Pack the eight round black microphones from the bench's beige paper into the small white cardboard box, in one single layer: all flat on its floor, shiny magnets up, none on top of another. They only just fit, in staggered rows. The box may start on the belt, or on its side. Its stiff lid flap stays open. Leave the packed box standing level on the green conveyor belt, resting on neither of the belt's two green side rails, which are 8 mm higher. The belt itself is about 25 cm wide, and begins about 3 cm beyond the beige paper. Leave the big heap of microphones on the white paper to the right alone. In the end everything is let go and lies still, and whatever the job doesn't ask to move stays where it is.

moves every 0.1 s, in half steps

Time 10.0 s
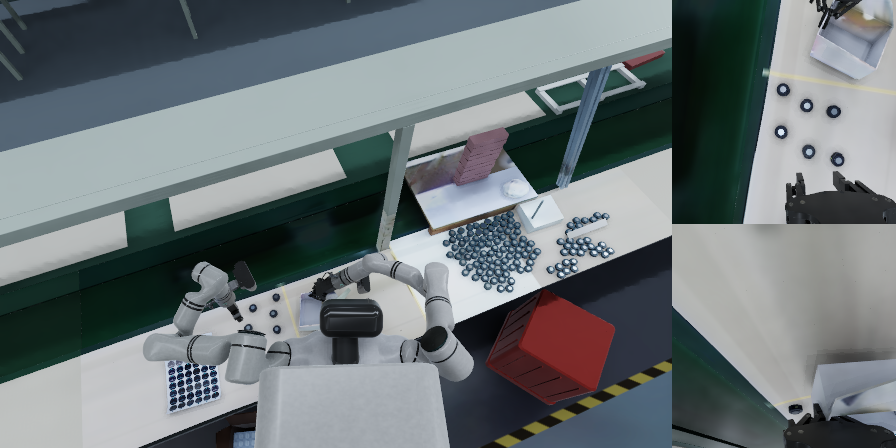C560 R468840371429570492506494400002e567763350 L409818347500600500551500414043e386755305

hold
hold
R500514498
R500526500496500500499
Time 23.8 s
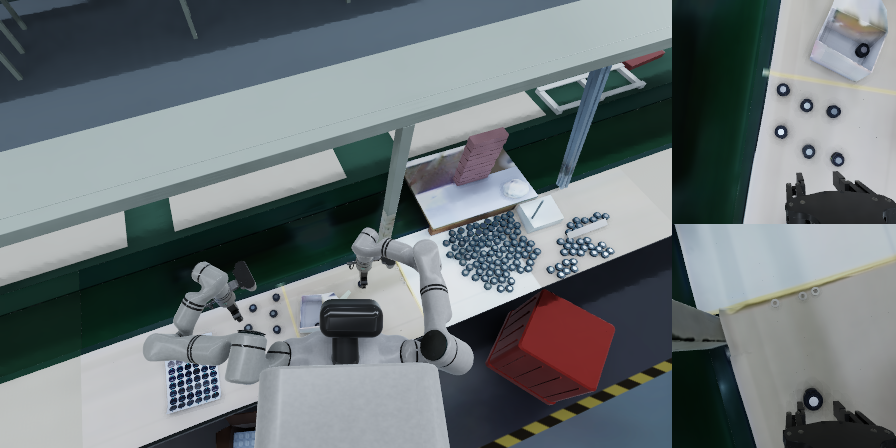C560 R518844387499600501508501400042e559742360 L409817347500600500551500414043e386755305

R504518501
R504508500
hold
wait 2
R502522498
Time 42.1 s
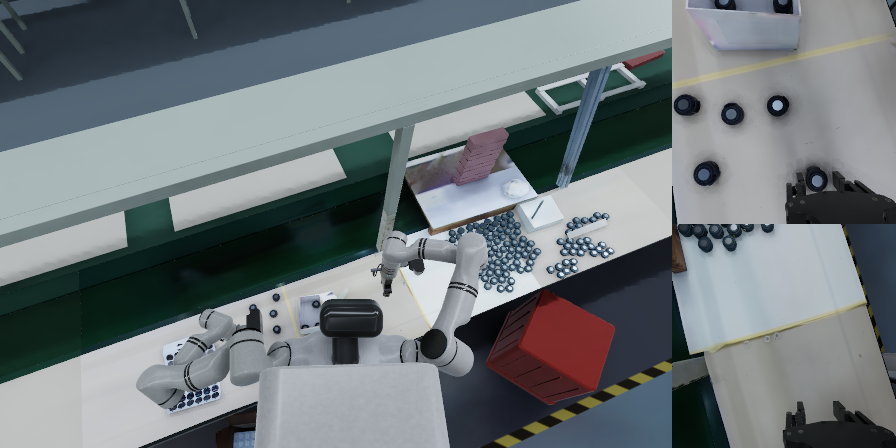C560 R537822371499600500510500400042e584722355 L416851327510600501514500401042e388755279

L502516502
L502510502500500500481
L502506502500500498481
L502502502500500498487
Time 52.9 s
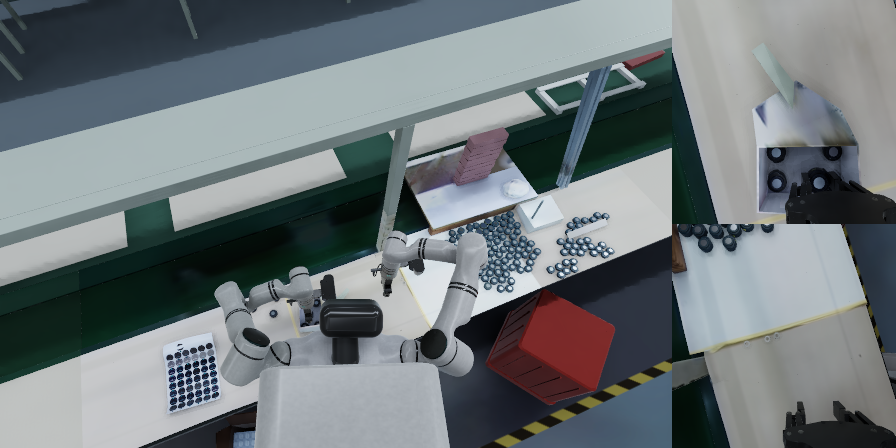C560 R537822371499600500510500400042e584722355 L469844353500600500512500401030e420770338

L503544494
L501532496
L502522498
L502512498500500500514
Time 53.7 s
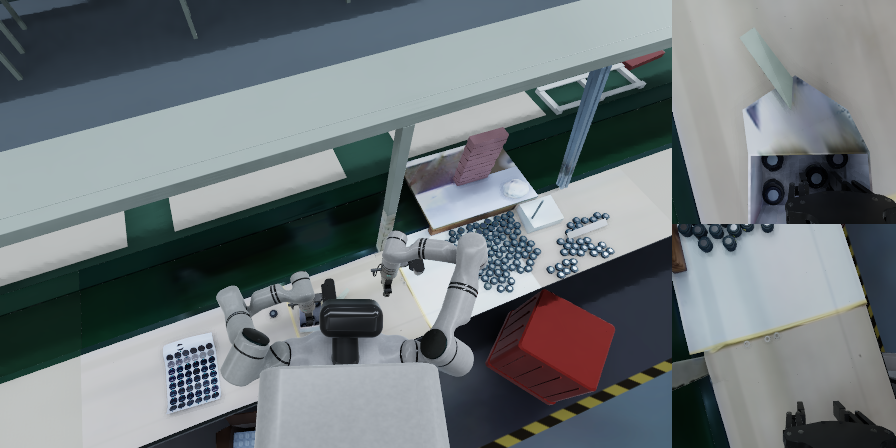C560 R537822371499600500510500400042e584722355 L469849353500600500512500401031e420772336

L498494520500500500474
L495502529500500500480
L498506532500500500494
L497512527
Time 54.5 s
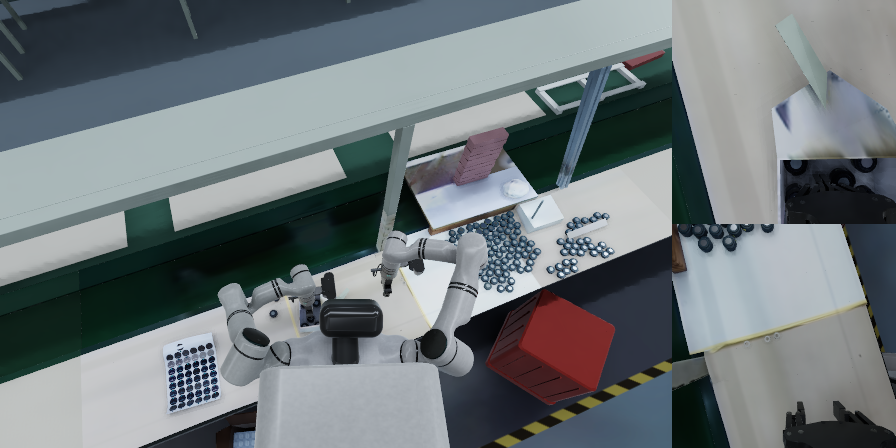C560 R537822371499600500510500400042e584722355 L469853359500600500512500401004e421772338

L502504486
L504500481
L502500480
L500500484
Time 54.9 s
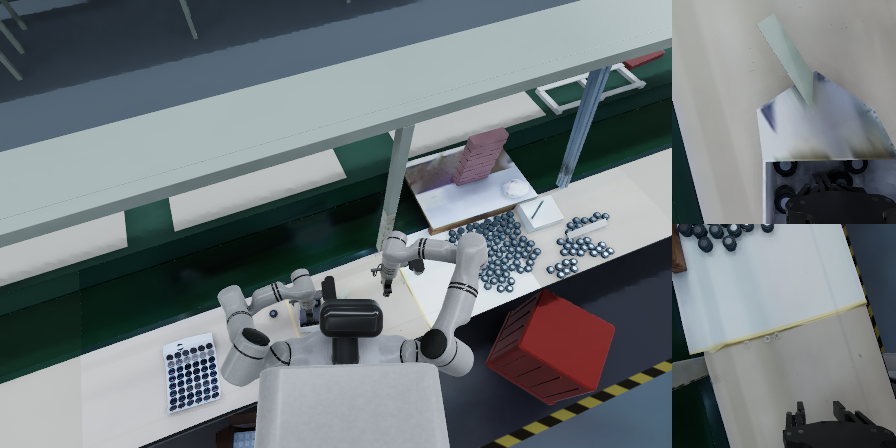C560 R537822371499600500510500400042e584722355 L469853356500600500512500401004e421773336

L501500488
L501500492
L501502496
L500502498
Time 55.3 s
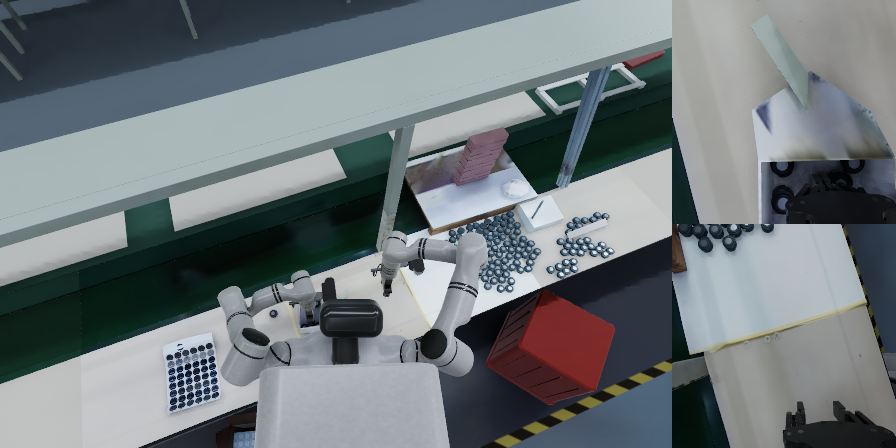C560 R537822371499600500510500400042e584722355 L469853355500600500512500401004e421773336

hold
hold
L500472500500500500539
L500442502500500500539
L499418506502500500528
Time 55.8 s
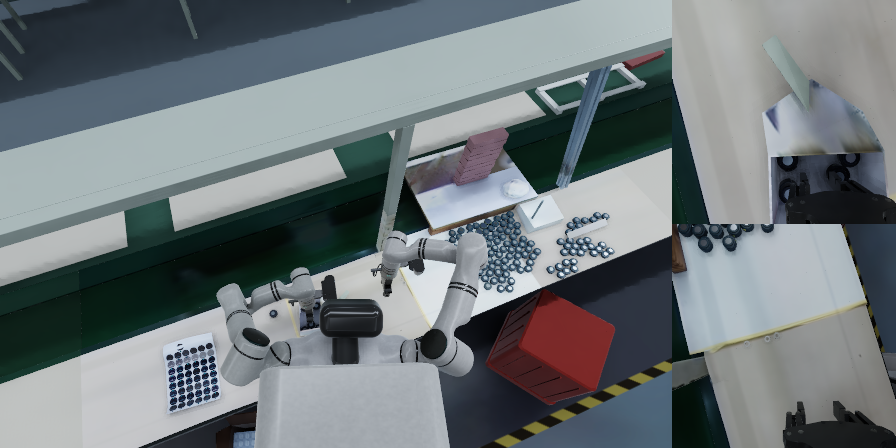C560 R537822371499600500510500400042e584722355 L470846355500600500512500401037e420771338

L495410507502500500509
L461438507
L428470507
L388502506
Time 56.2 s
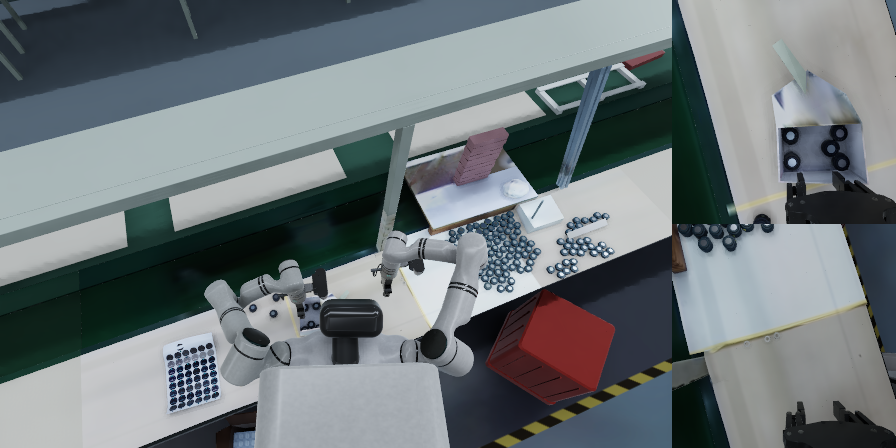C560 R537822371499600500510500400042e584722355 L460835356501600500511500401042e412765337

L370518508
L370536506
L384546504
L422542502
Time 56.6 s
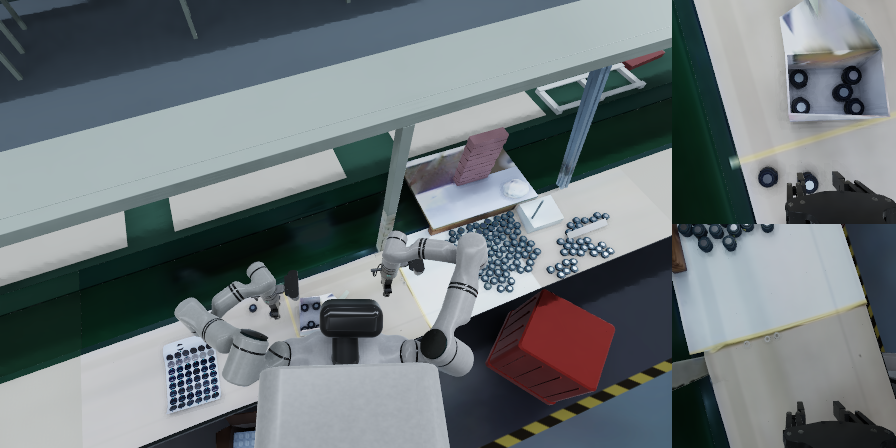C560 R537822371499600500510500400042e584722355 L437842357500600500511500401042e398763324

L450532502e486508465
L482516502e498510484
L494506501
hold
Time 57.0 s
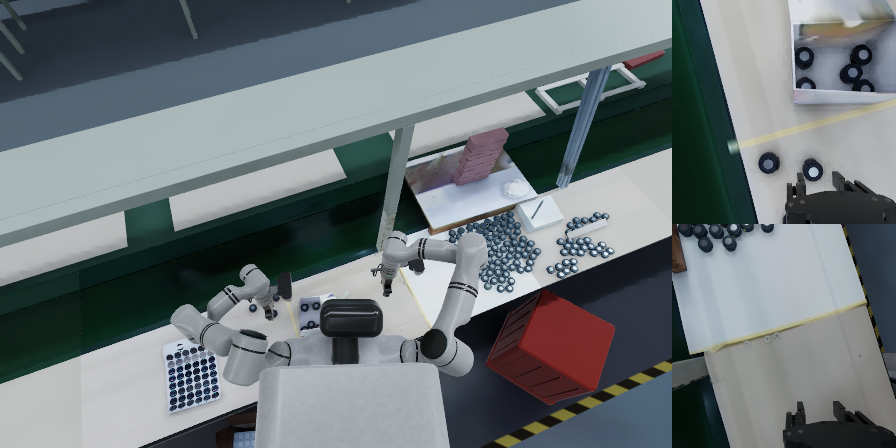C560 R537822371499600500510500400042e584722355 L433846357500600500512500401042e396764320

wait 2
L502520502
L502540502
L501540496
L502528498
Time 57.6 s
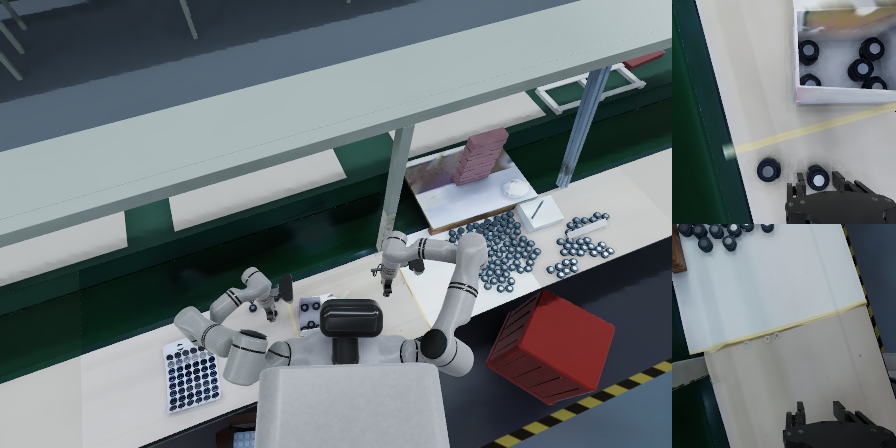C560 R537822371499600500510500400042e584722355 L433852358500600500512500401042e397766319

L500514498500502500482
L500506498500500502482
L500502500498500502487
L500502500498502500495
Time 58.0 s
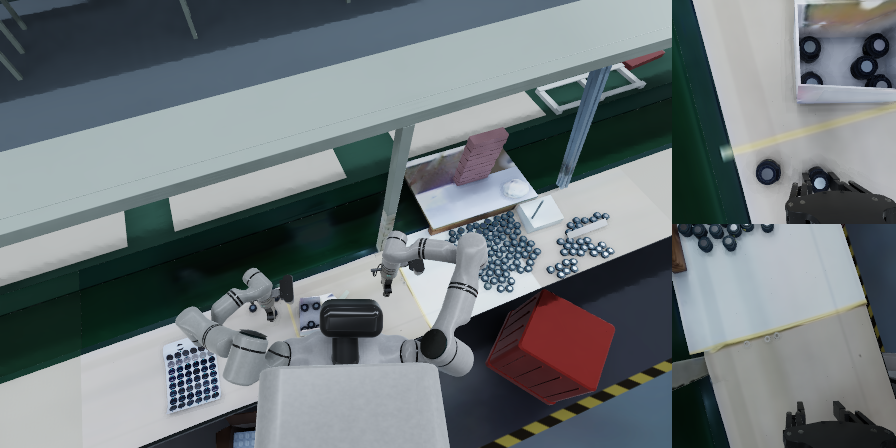C560 R537822371499600500510500400042e584722355 L433853358500600500512500401029e398767319

hold
hold
L500502498500498500506
L506476497
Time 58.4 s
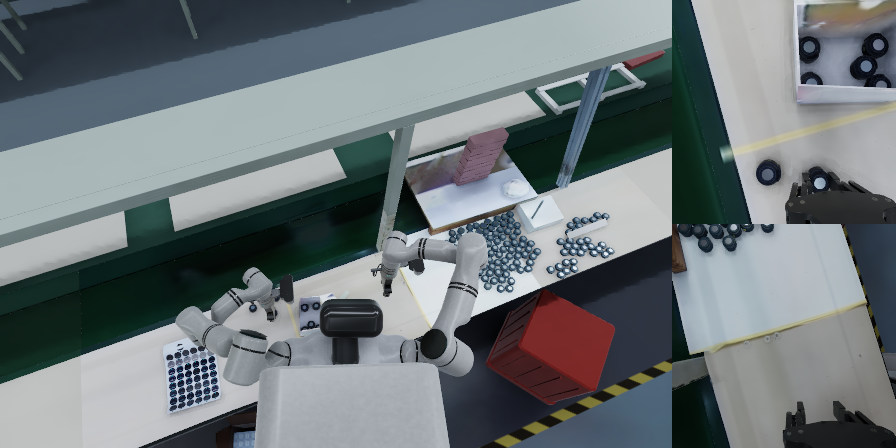C560 R537822371499600500510500400042e584722355 L434852358500600500512500401029e398766320

L512450497
L540430497
L562424496
L598438494500500498500
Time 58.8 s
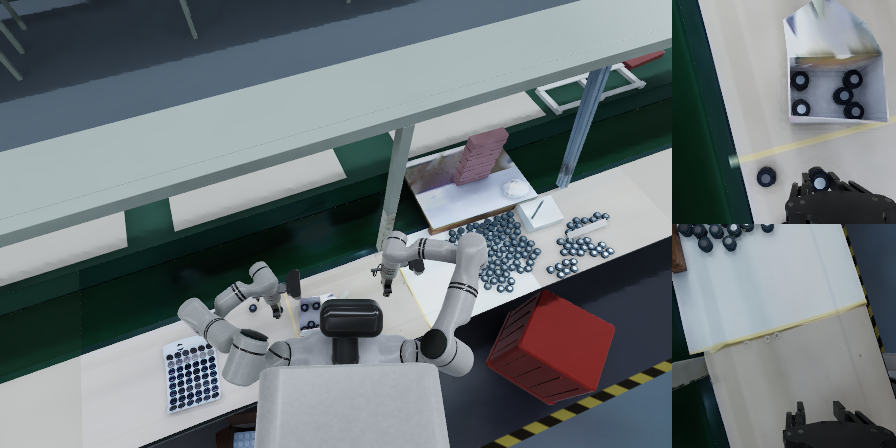C560 R537822371499600500510500400042e584722355 L443839357500600500514500401029e401764327

L616454492
L613470488
L599480490500504500500
L564488492
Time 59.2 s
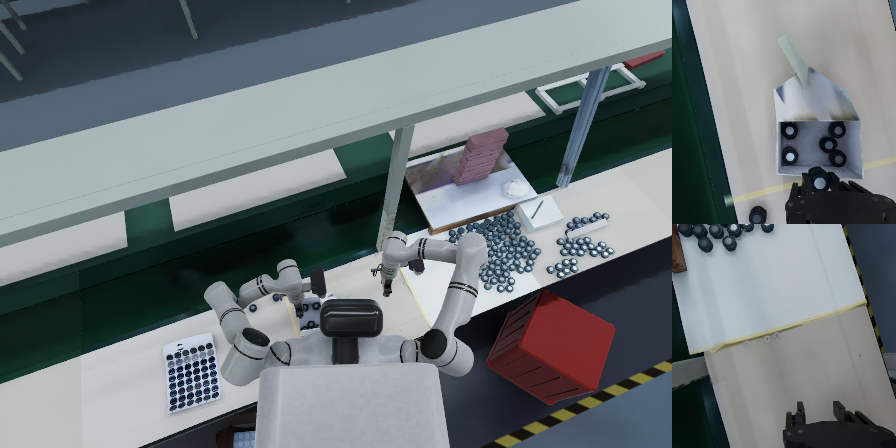C560 R537822371499600500510500400042e584722355 L463834355500600500515500401029e415767339

L540492497
L512498499
hold
hold
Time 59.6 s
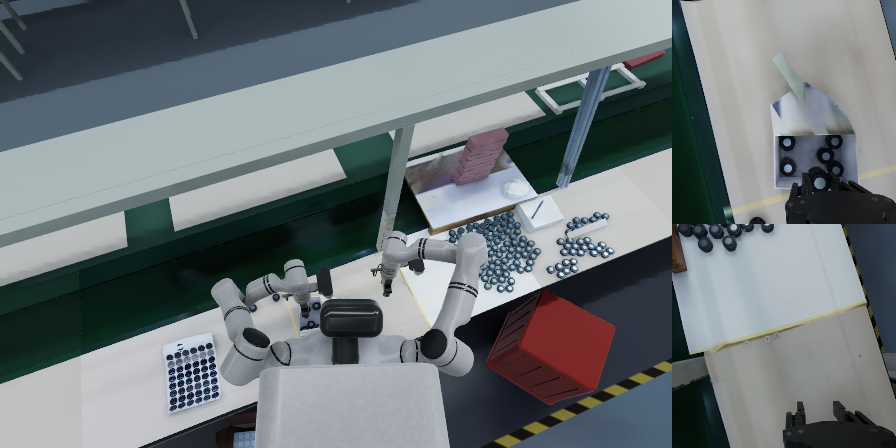C560 R537822371499600500510500400042e584722355 L467833355500600500514500401029e419767341

hold
L504520503
L513540508
L517552510
L515556510
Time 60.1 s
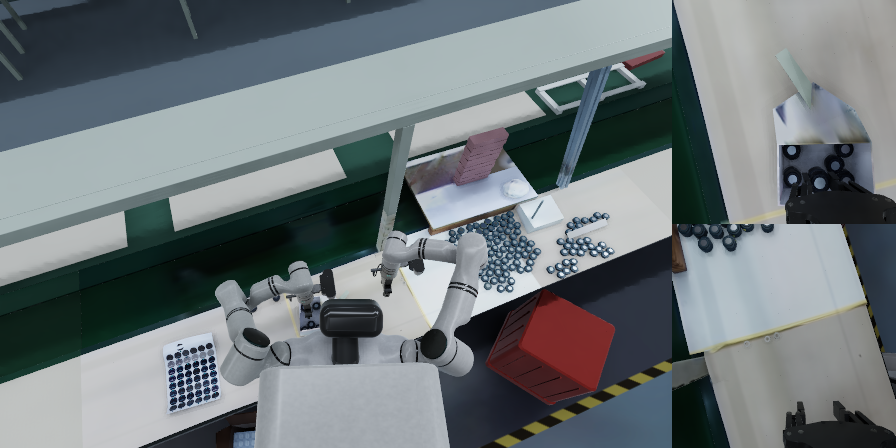C560 R537822371499600500510500400042e584722355 L469841357500600500514500401029e421769340

L507550509
L503544508
L500532504
L502522500
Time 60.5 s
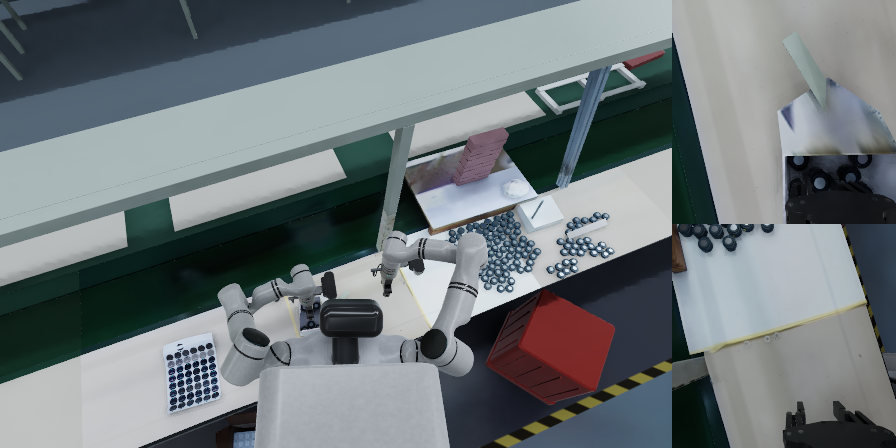C560 R537822371499600500510500400042e584722355 L469849358500600500514500401029e422772338

L502512500500500500514
L500506498500500500506
hold
hold
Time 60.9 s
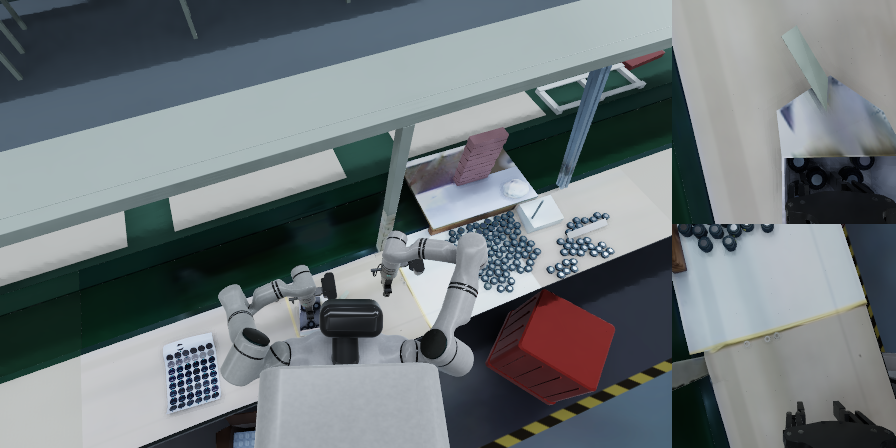C560 R537822371499600500510500400042e584722355 L469850358499600500515500401035e422772337

hold
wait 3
L501472494500500500508
L503444488500500500508
L497428492502500500505
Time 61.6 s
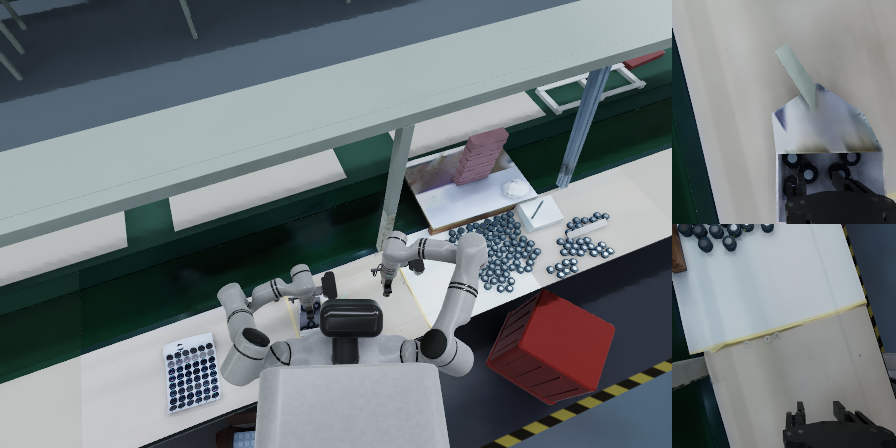C560 R537822371499600500510500400042e584722355 L470843356500600500515500401041e421771338

L490426497
L452454520
L423484542
L392510556
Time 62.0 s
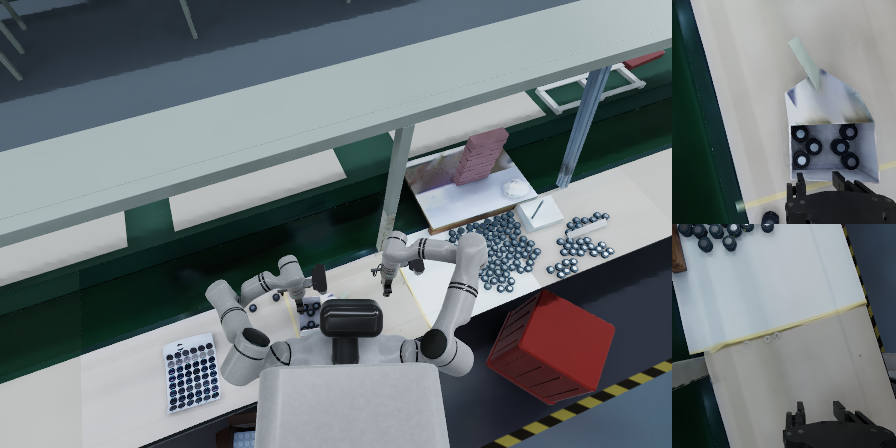C560 R537822371499600500510500400042e584722355 L460836361500600501512501401042e414766339

L383520561
L386534556
L402544552
L434540534
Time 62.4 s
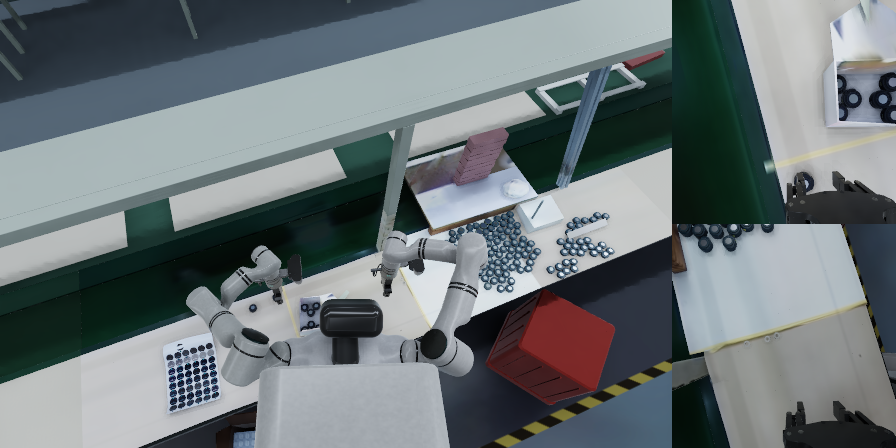C560 R537822371499600500510500400042e584722355 L439843372500600500513501401042e404763333

L458530521
L485514508
L494506501
L500500500
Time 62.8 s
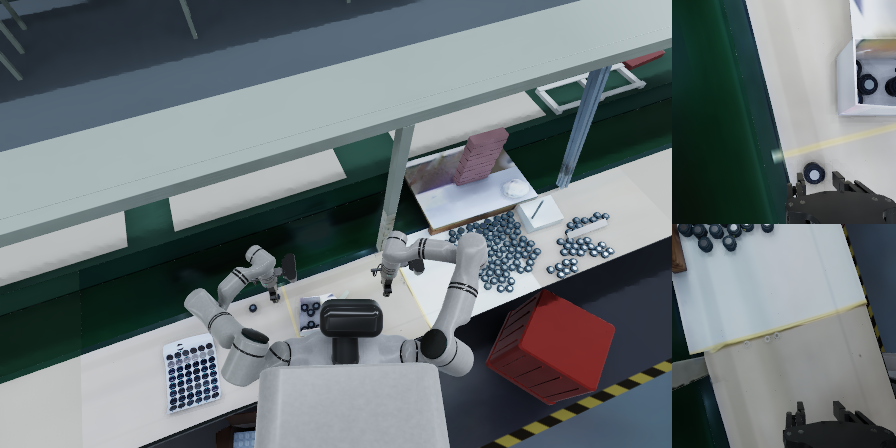C560 R537822371499600500510500400042e584722355 L435846374500600501514501401042e404763332

hold
L500520500
L500540498
L501540496
L502528498
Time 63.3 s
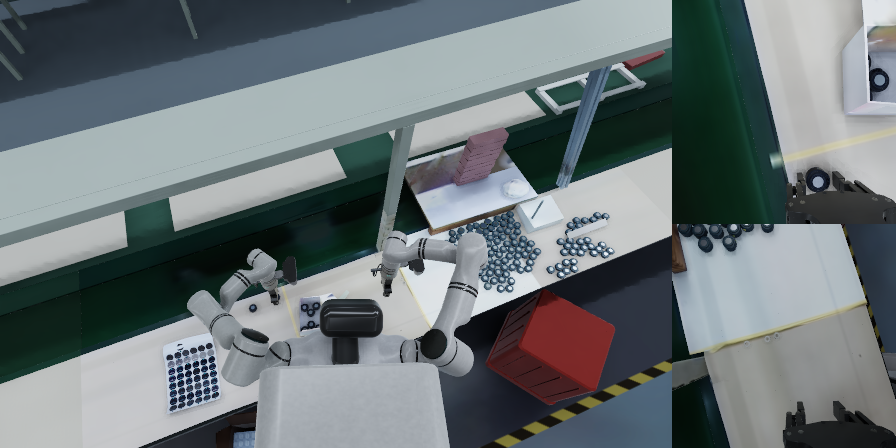C560 R537822371499600500510500400042e584722355 L435852374500600501514501401042e405765331

L502514500500500500482
L500506500498500500482
L500502500498500500487
L500502500500500500494
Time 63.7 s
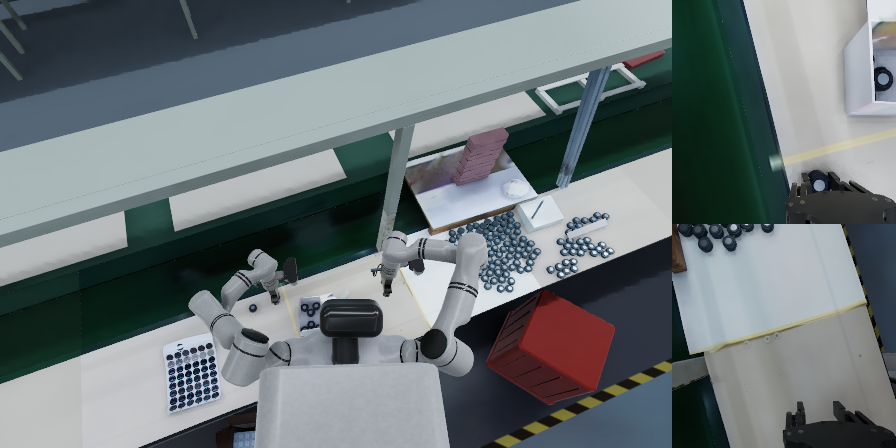C560 R537822371499600500510500400042e584722355 L435853374500600500514500401030e405765331

L500502500500500500494
L500502500500500500494
L500500500500500500504
hold
L504478498
L505456495
L521428487
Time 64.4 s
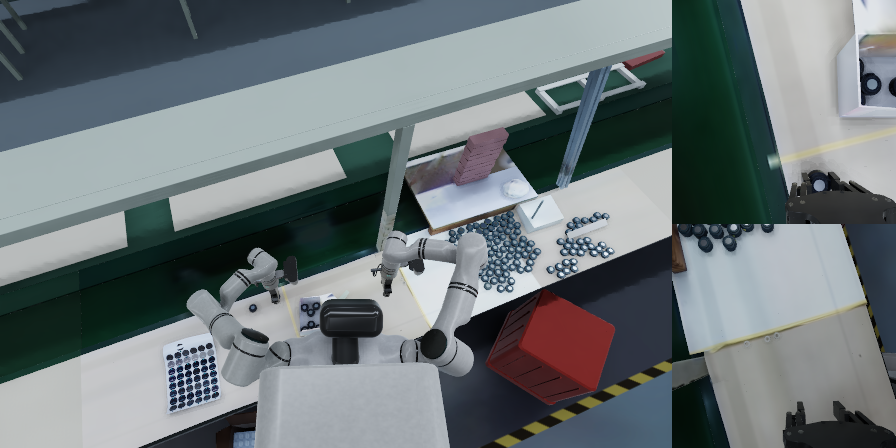C560 R537822371499600500510500400042e584722355 L437847373500600500514500401030e405764332

L534412478
L560424462
L574442449
L591470438
